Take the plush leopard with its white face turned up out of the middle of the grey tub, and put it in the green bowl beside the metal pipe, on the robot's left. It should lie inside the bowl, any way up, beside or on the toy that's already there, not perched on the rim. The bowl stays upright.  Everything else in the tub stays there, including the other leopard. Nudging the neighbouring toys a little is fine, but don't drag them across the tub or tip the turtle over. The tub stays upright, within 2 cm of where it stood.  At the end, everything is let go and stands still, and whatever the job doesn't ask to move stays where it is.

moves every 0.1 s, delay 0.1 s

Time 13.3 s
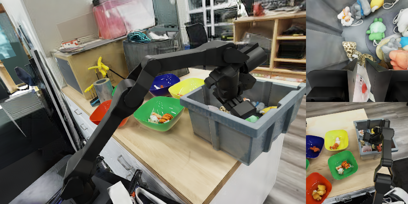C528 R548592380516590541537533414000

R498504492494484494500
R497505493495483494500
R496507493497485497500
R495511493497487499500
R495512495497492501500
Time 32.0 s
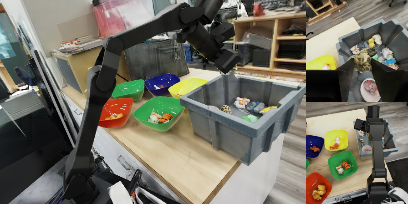C528 R552557391560575528523518404029

hold
R498501506500498500500
R490505525499493499500
R478510549498486499500
R464517572496480499500
R449519586495475499500
R433523595494472498500
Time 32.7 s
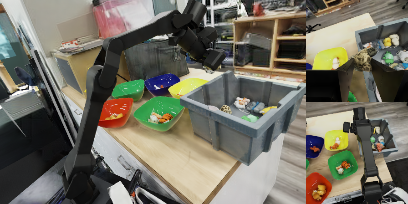C528 R539562417552576539547513413029

R418524598494469497500
R404526595495467497500
R394527586495467496500
R388527575495468496500
R389526561496470496500
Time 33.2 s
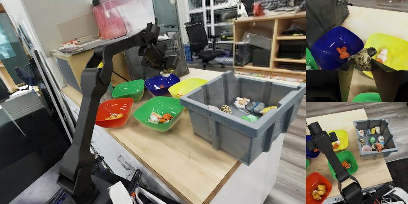C528 R485576467526578557590502456029

R397523546497473496500
R412518532498478496500
R432514520498483497500
R459510510498490498500
R485504504499496499500
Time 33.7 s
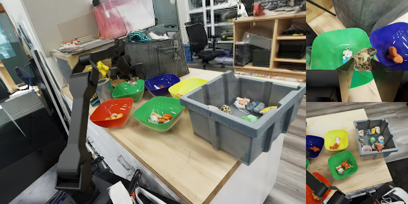C528 R451584480511579560599497486029

hold
hold
hold
hold
hold
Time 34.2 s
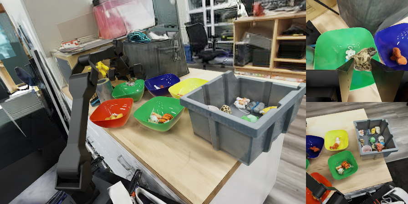C528 R451584480511580560599497486029

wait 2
R500506502
R499511505
R499514507
R498514507499500500500
R498513507
R499509504
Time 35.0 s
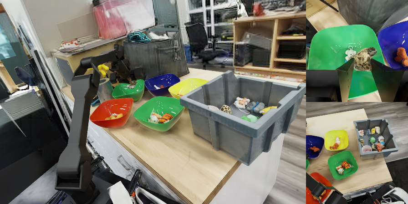C528 R451590483511580559599496486029

R499510504499499499500
R499511505
R499513506
R499514505
R500510504
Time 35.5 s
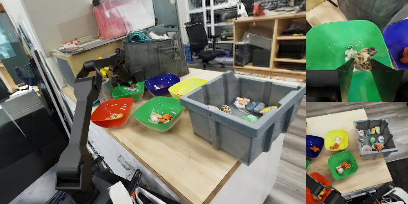C528 R450597485511581558599496487029

R500511504499499500500
R499514504
R499510503
R499508501
R500506501
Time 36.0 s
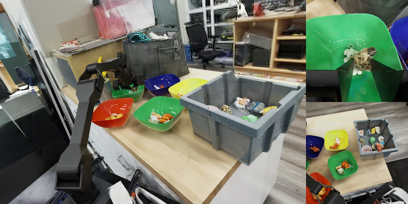C528 R450601486511581557599495488029

R500503500500500500534
R500501500500500500534
R500501500500500500522
hold
hold
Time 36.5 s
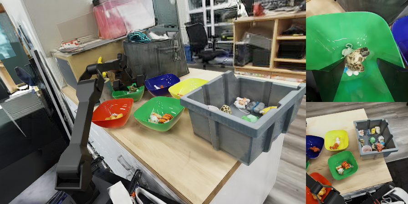C528 R450602486511581557599495488063

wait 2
R500489496
R499478493
R498464486501501500500
R498456481502501500500
R496456477502501501500
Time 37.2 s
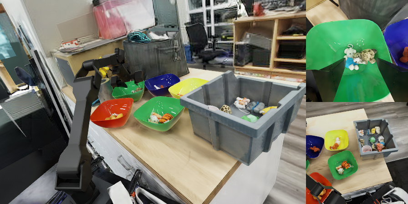C528 R449589482511580558599495487063

R497459475
R496467478
R497473481501501500500
R499485490
R499495497
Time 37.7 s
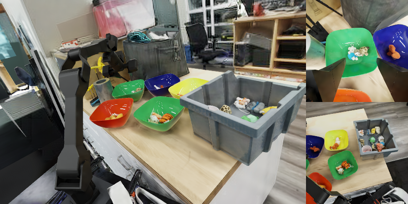C528 R448573473512579560599496485063

hold
hold
hold
hold
hold
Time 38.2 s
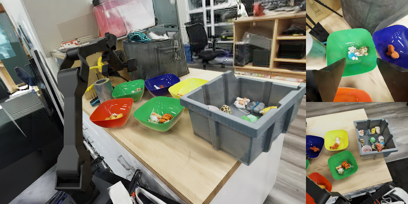C528 R448573473512579560599496485063

hold
hold
hold
hold
hold
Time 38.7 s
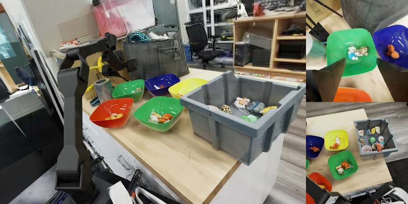C528 R448573473512579560599496485063

hold
hold
hold
hold
hold
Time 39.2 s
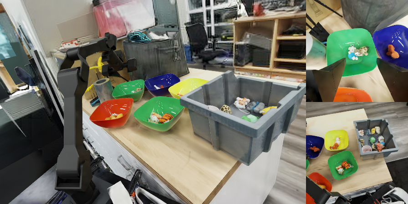C528 R448573473512579560599496485063

done
